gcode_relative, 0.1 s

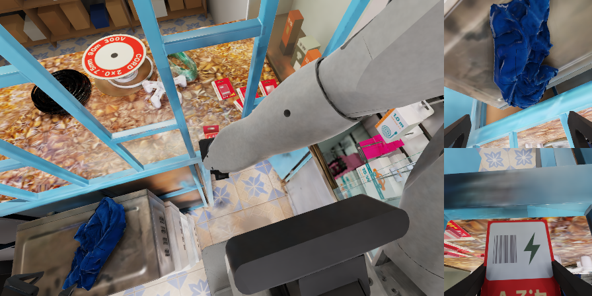R 479 18 71, 60 -7 -80, 10 99 -1, 50. L 209 513 103, 40 -14 -91, 59 80 13, 89. Camera 166 89 722, 40 -13 -91, -30 -95 0

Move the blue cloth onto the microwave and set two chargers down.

T1 G91 G1 X12.0 Y-0.5 Z-0.9 A0.2 B-0.2 C0.9 S45.8
T2 G91 G1 X0.0 Y0.0 Z0.0 A0.0 B0.0 C0.0 S90.0
